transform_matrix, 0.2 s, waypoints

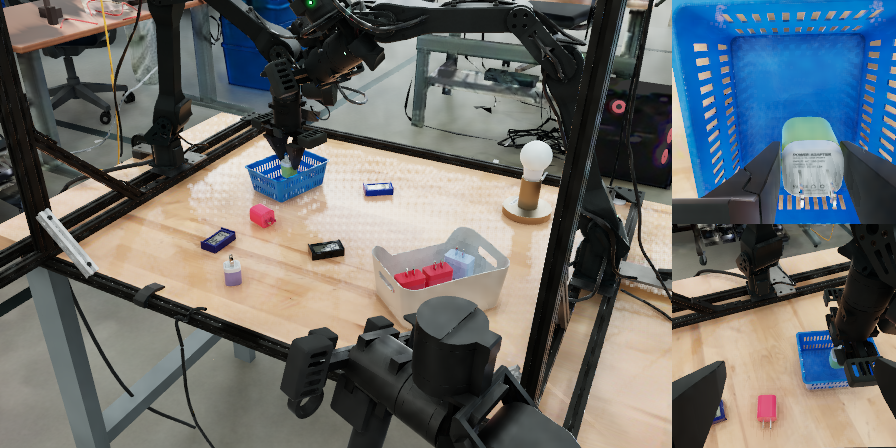R -64 79 291, 29 78 -55, 94 -33 1, 79. L 81 191 62, 2 0 -100, -27 -96 0, 29. Camera -984 -504 647, 76 41 -50, 48 -88 0
right matrix: 0.173 0.943 0.285 -0.064 0.524 -0.333 0.784 0.079 0.834 0.014 -0.551 0.291; gripper: 0.079
left matrix: 0.963 -0.268 0.021 0.081 -0.268 -0.963 -0.004 0.191 0.022 -0.001 -1.000 0.062; gripper: 0.029

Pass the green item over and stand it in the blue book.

right matrix: 0.175 0.942 0.286 -0.064 0.524 -0.335 0.783 0.079 0.834 0.013 -0.552 0.291; gripper: 0.080
left matrix: 0.964 -0.266 0.021 0.082 -0.266 -0.964 -0.003 0.191 0.021 -0.003 -1.000 0.049; gripper: 0.016
